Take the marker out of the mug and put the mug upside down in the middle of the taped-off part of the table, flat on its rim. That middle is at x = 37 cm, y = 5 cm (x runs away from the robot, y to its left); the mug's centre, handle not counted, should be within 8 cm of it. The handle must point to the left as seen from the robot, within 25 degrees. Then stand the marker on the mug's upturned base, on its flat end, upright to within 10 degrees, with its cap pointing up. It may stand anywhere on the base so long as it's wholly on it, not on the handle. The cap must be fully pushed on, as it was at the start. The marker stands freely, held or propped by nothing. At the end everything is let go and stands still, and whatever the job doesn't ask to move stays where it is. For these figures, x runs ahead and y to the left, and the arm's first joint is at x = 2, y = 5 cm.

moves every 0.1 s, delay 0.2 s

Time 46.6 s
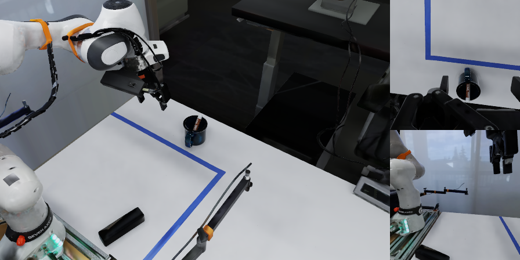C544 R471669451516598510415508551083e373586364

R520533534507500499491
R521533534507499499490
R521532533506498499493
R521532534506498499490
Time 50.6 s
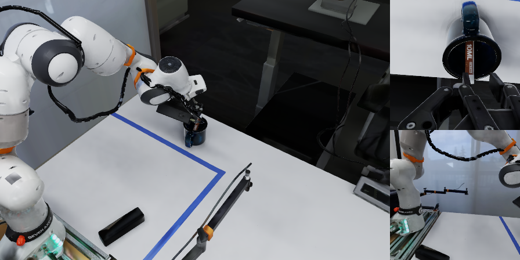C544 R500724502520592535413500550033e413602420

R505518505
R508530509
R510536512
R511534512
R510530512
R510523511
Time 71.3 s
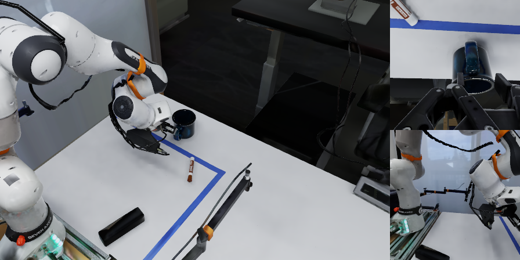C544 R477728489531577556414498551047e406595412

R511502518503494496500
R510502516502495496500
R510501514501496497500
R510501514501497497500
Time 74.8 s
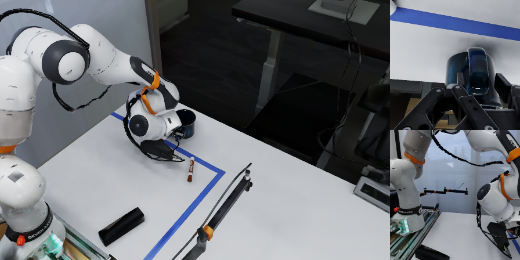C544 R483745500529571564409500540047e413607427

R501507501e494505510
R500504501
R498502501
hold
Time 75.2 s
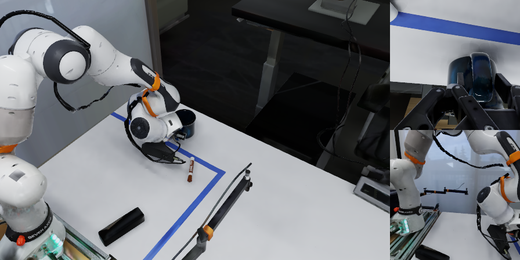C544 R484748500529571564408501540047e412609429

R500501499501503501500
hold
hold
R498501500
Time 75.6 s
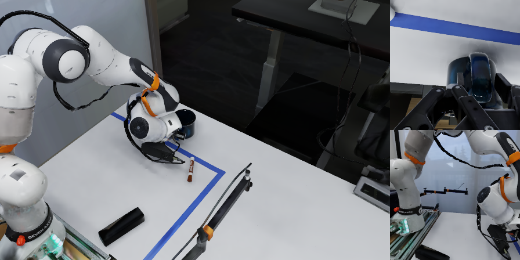C544 R484748500530571564409501541047e412609430

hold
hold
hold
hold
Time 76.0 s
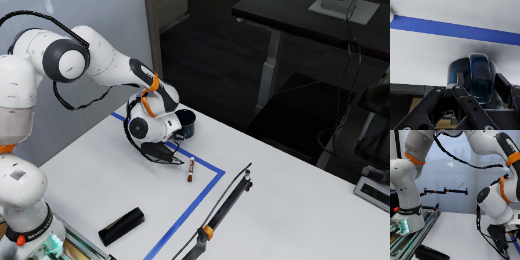C544 R483748500530571564409500542047e412609430

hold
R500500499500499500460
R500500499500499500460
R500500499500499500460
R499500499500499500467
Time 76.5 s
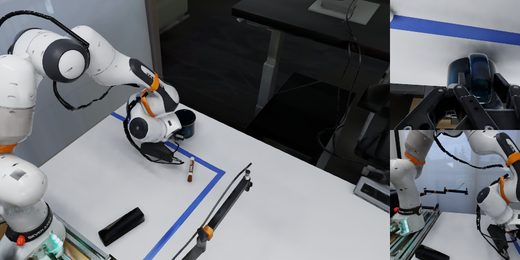C544 R483748500530571564409500542039e412609430

R499500499500499500475
R499500499500499500475
R499500499500499500475
hold
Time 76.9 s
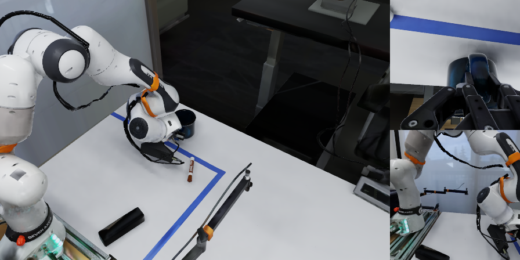C544 R483748500530571564409500542026e412609430

hold
hold
hold
R500490501494500503490
R501480503489500506490
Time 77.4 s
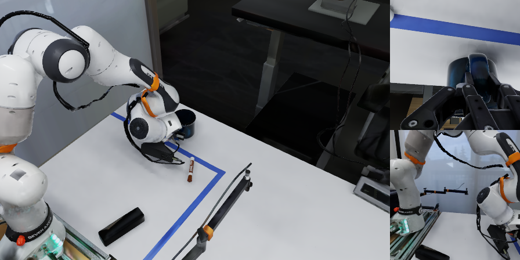C544 R484748500530571564409500542026e412609430

R500477503485499507490
R502475506487500505490
R503476505488499504490
R504478505490500503490
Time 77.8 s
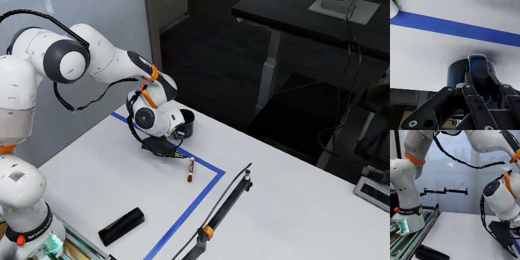C544 R483746500522579557407499537026e412608428

R504477502489497503490
R500479499491498502490
R496478495489495503490
R492476490487491503490
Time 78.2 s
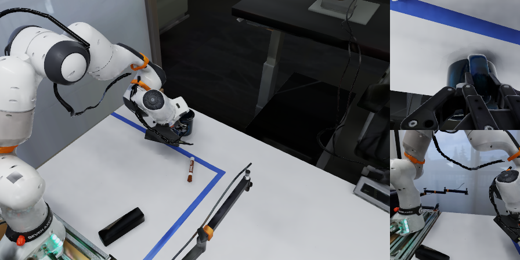C544 R483743502515586548405499531026e412607426

R488474487484488504490
R483474484483486504490
R480473482483486503490
R478474480484485502490
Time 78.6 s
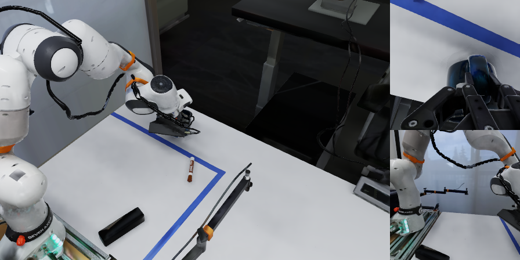C544 R482740499507594534402500519026e409604425

R477474479484485501490
R476475478485485500490
R475475478485485499490
R475476478485484498490
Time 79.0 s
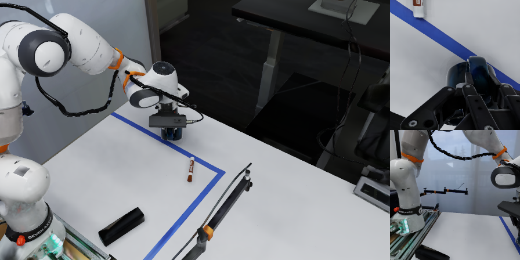C544 R476736490500599514400500500026e403600423

R475476479485484497490
R475477480485484496490
R476478481486484495490
R476480482486484495490
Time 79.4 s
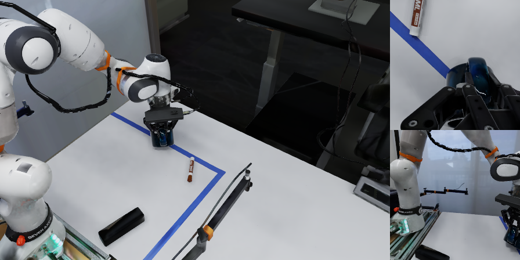C544 R469734481500600494402499480026e399597421

R476482482487484494490
R476484482487484493490
R476485482487484492490
R473487477488483491490
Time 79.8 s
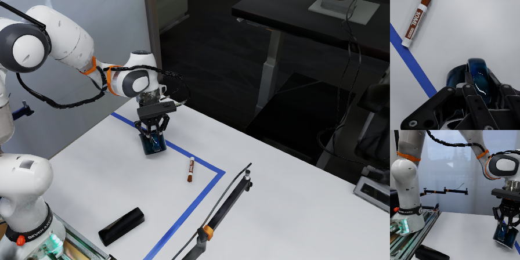C544 R463732472508597475408498462026e394595418

R471488473488483491490
R468489469489483491490
R467489466489484490490
R467490467490484490490
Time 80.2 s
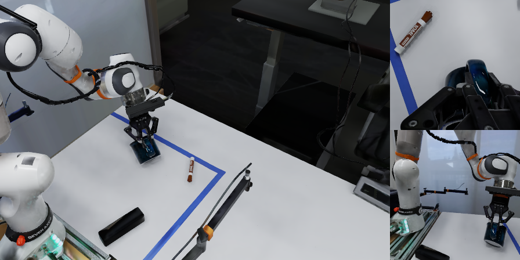C544 R457730464524589462417499444026e390592415

R468491469491484489490
R471491473491483489490
R474491477492483488490
R476491481492484486490
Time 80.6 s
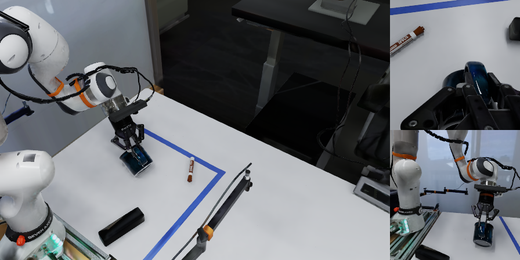C544 R449729452542579455429498430026e388589409

R479491485492485484490
R483491490491489482490
R487491495490492480490
R494492503490496478490
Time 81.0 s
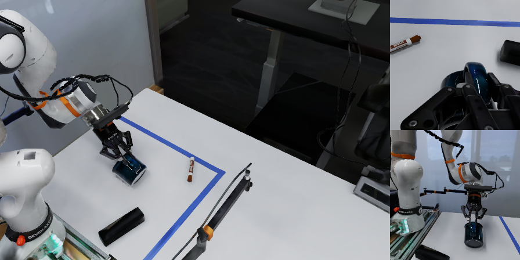C544 R444729443561565454442497418026e385589406

R499495510489498476490
R498501517491499478490e474529557
R496506522493499481490e475532556
R485511529497501487490
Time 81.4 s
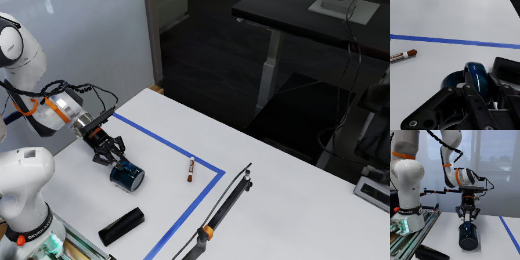C544 R441728438574547451447496415026e379591414

R476513532499502492490
R470515535503503499490
R463523538508502505490
R460532539511502510490
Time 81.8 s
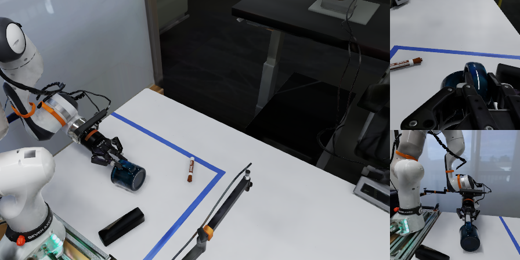C544 R438729442580532450448497415026e373598426

R500500500500500500490
R500500500
R506497495
R506497496
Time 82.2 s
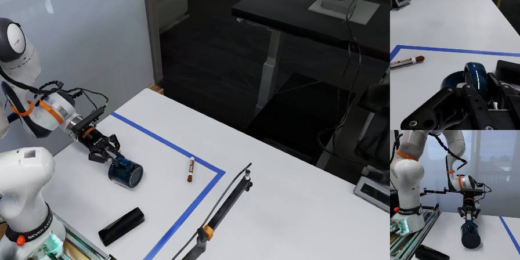C544 R436729445580532449447497415026e372599427

R504497499
R502497503
R500497506
R500497506
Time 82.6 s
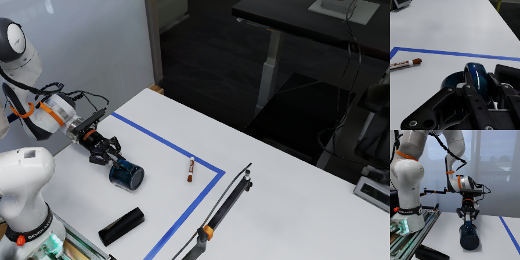C544 R437729442581530449448496415026e372599427

R500497506
R500497506
R500498506
R500498504
R500499502
hold
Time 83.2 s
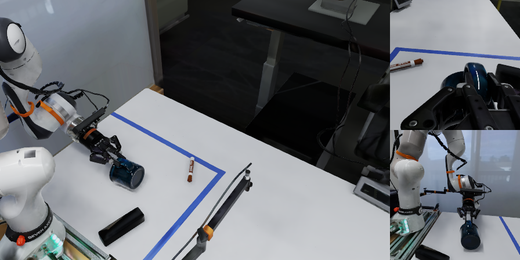C544 R437728443580531449448497415026e372599427

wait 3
R500495499498500496490
R501489499496500492490
R504488498493501485490
R506488499491501480490
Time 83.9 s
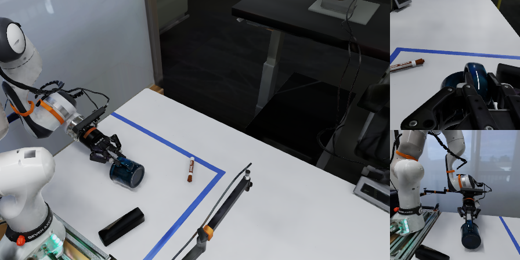C544 R437728444580531449447498415026e372599427

R506492501489500476490
R506497502488500475490
R504501503488500476490
R502503503489501478490
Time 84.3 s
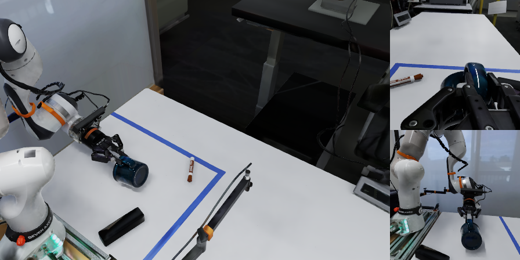C544 R440724442583517447446498416026e370603431

R499502503492501483490
R495501502495501487490
R493498501498501491490
R492496500499501493490
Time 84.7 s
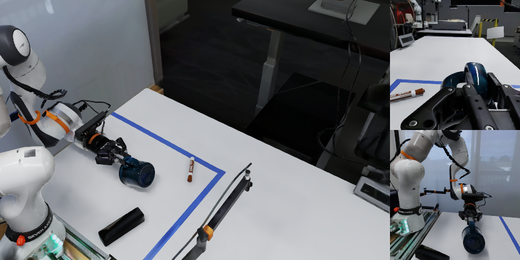C544 R443725443584500446446499416026e365613441

R491494499499501494490
R491494497499501494490
R492496498499501495490
R495499499499500496490
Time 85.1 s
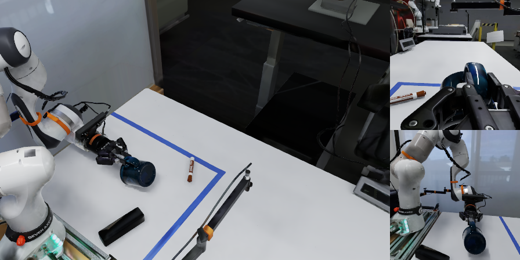C544 R443725443584497446446500416026e364616443

hold
hold
R502501499
hold
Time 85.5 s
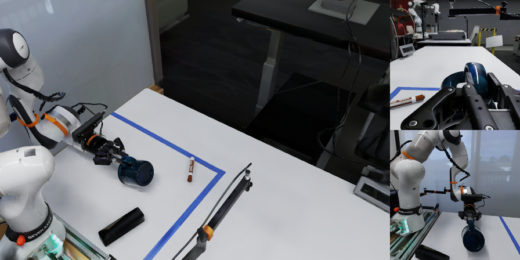C544 R441725443584493446446501416026e362617443

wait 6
R499503501
R496507503
R491510507
R486513510
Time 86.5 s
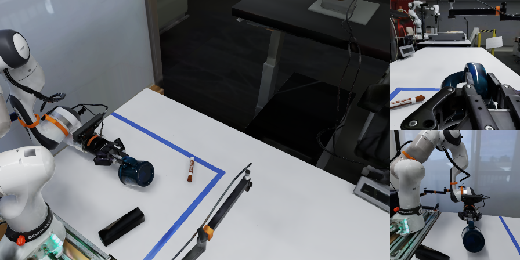C544 R441725443584493446446502416026e362618444

R481514514499500501490
R478514516499500501490
R476515518501501505490
R475516519503501509490
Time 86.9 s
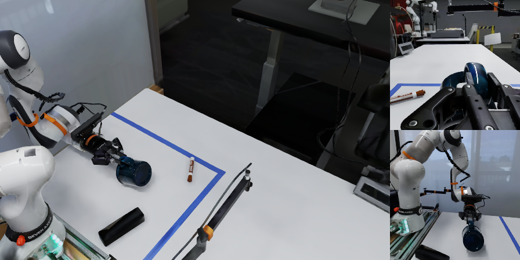C544 R437727445583495445445503417026e362619444

R475521520507501515490
R473527521510501520490
R471533521513501524490
R470539521516500528490
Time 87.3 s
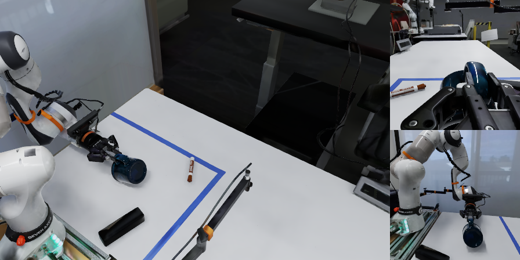C544 R432728449582499443443503418026e361619444

R471545520517500529490
R472549518518499530490
R474552515518499530490
R475555512518498529490
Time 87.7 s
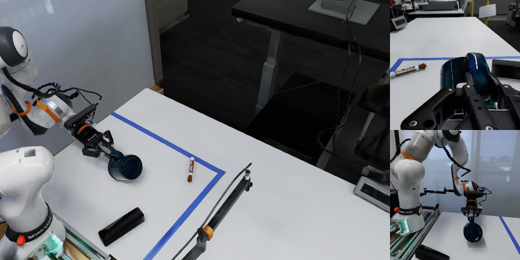C544 R426731454579518442440503420026e364613440

R481549507514498524490
R484547503512498521490
R485544501510498520490
R484544500510498520490
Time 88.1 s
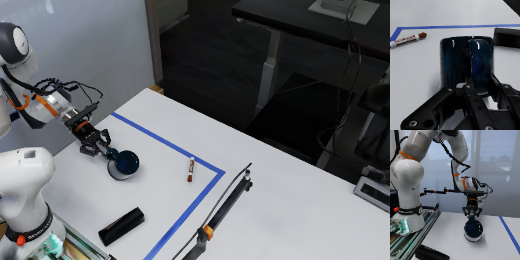C544 R422738459574540446440503420026e368607436

R485538498508498517490
R486532498506498514490
R486530498505498513490
R486529498504498512490
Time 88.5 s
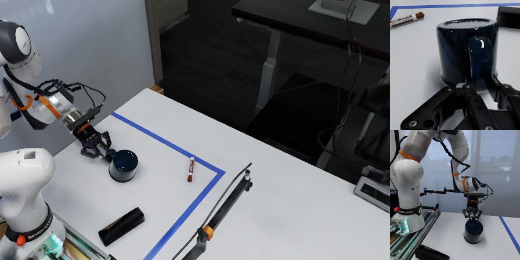C544 R420745460569551449440503420026e370606435

R486529498504498511490
R486529498504498511490
R487527498503498510490
R488524498503498509490
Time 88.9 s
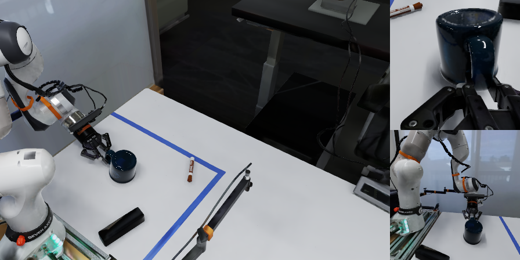C544 R419748461567555451440503420026e371606435

R488522498502498508490
R489521498502498508490
R489521498502498508490
R489521498502498508529
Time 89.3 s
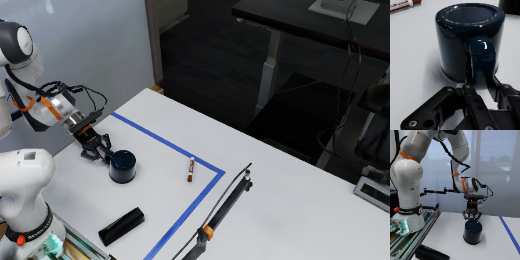C544 R419749461566557452440502420026e371606435

R490518498502498507529
R492514500501498505529
R495507503501499503520
R497501506501499501511
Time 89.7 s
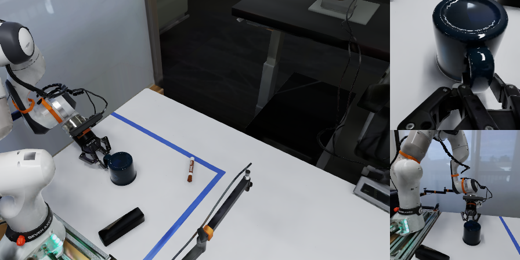C544 R417753459564561453440500420039e372606436

R499498507
R500497506
R501496505
R501497504
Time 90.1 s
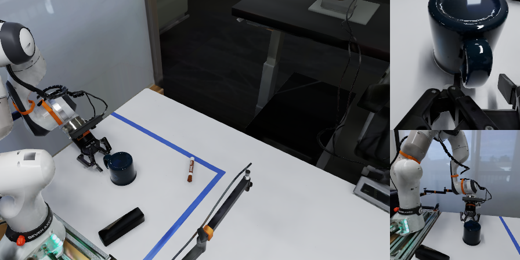C544 R416755459562563453441499419055e372607436

R501497502
R501497501
R501497500
R501497499
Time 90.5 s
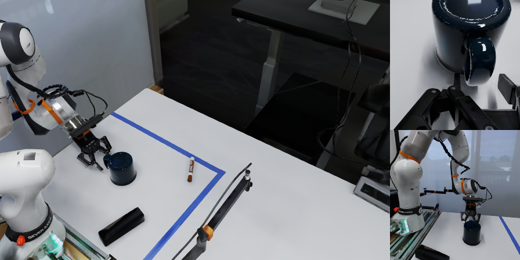C544 R416755460562563454441500419055e372607436

R501497499
R501497499
R501497499
R501497499
R501498499
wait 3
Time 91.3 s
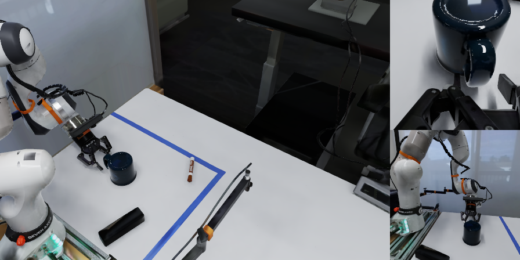C544 R416754460563563454441500419055e372607436

hold
R494490505
R489480510
R487461513501501501500
R486446514502502502500
R500440509505507506500
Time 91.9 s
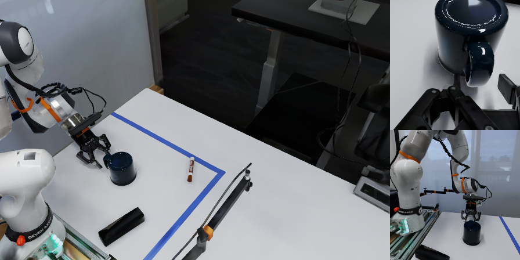C544 R415751462564562454441500419055e372605434

R515439502508512510500
R532456496511516513494
R543474490512518515494
R535490488510514512500
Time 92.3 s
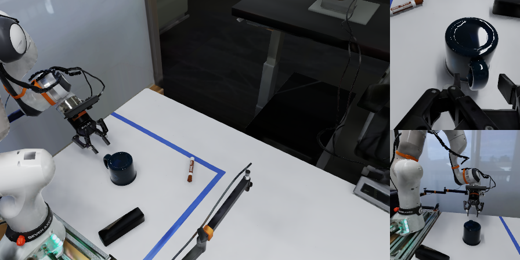C544 R415734466558566453436501423054e375597424

R533502490512513512500
R532509494514514512500
R524510497512511509500
R530509498513512509500
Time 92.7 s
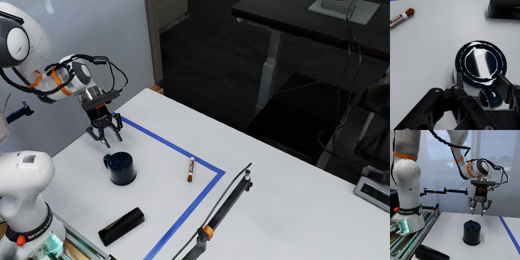C544 R428728464542576451424499434049e383591414

R534508499514513509500
R527507500513511508500
R532506499514512508494
R536505500516514508494
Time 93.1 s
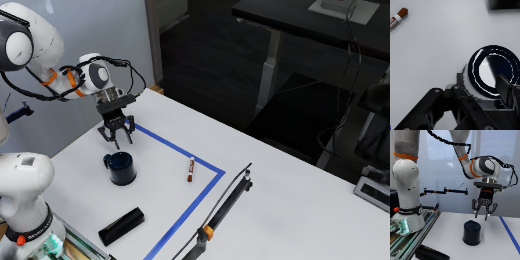C544 R438729462529584454417499445049e388591411

R529505501513511506495
R535505500514513505500
R539505502516514505500
R532504504514511504500
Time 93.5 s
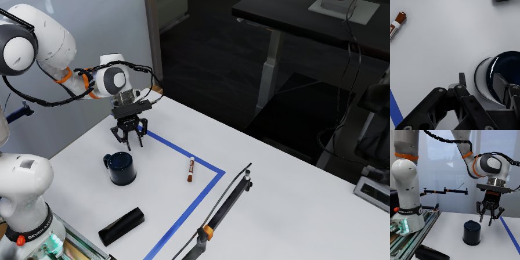C544 R447730461517591461410498456043e392590409

R539503503515512503500
R543503503516514503500
R536504504513512502500
R542504503513513501500
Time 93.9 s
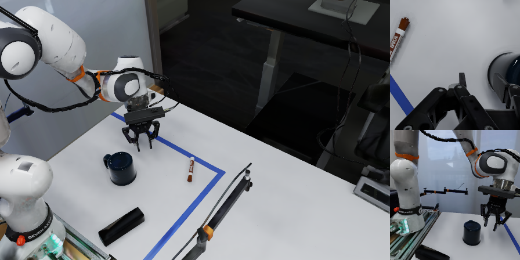C544 R456730461507596472405497468043e395590407

R547506503515514501500
R541507504512511500500
R547509501512512499500
R550511501514514499500
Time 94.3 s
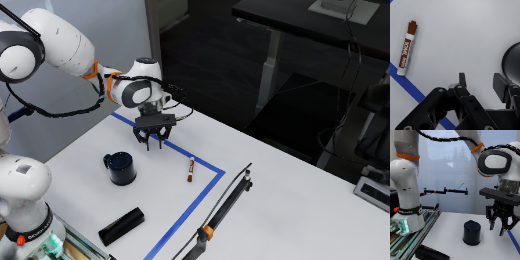C544 R465729461500599486402497481043e398590406

R543511502511512498500
R547516500511512498500
R549520501511513497500
R547521502510512497500
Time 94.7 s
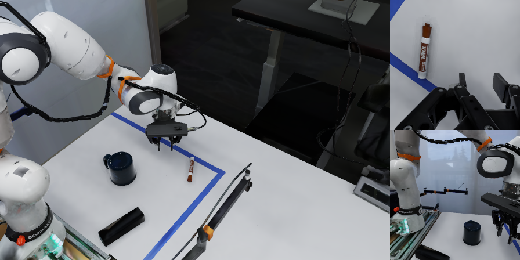C544 R476729460497600499400497493043e402592407

R545525500507509497500
R541525500505507497500
R536525501504505497500
R532523501503505497500
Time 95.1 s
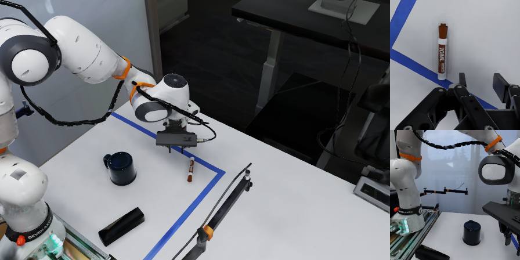C544 R486733460497599510400496503043e406594410

R528520501502504497500
R525518501501503497500
R523517500500502497500
R521517500500502497500
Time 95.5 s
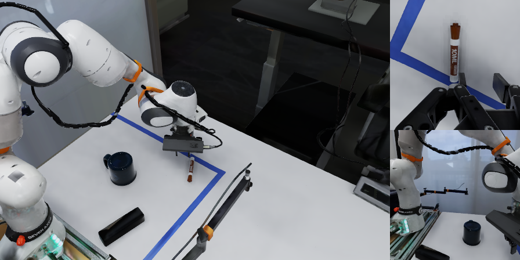C544 R491737460497599514400496507043e411597413

R521517499500502497500e518512506
R521517499500502497500e518512505
R520516498500502497500
R518514497
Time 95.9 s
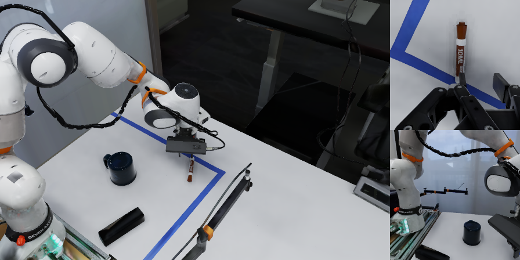C544 R494739461498599514400497507043e413599415

R515512498
R513510498
R512510499
R510509498
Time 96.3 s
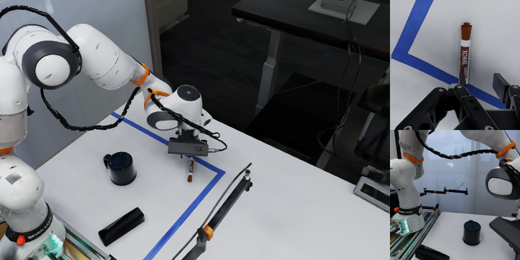C544 R496740460498599514400497508043e415600415

R507507498
R504504499
R502500500
R500498500
